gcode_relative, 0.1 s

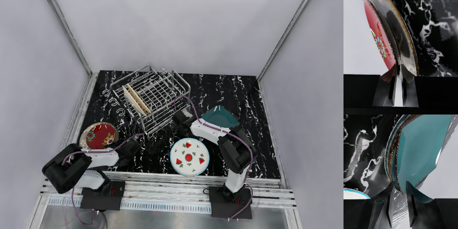R 311 -188 80, 53 -45 -72, 46 -56 69, 17. L 206 331 40, 62 55 -55, -44 -33 -83, 6. Camera -144 -25 994, 51 2 -86, 5 -100 1

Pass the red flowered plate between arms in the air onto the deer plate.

T1 G91 G1 X0.1 Y-0.1 Z0.3 A0.0 B-0.1 C-0.1 S16.2
T2 G91 G1 X-0.1 Y0.2 Z-2.4 A0.3 B-0.1 C0.2 S0.0
